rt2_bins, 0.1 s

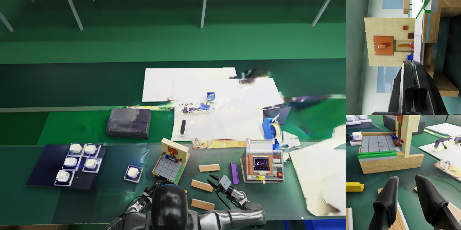R 230 -193 125, 62 76 -21, 78 -62 5, 22. L 226 69 86, 77 -64 0, 0 0 -100, 0. Camera -97 -6 1178, 57 0 -82, -1 -100 -1

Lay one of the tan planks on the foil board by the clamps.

0 131 126 126 115 132 134 185 128 128 128 128 128 128 255
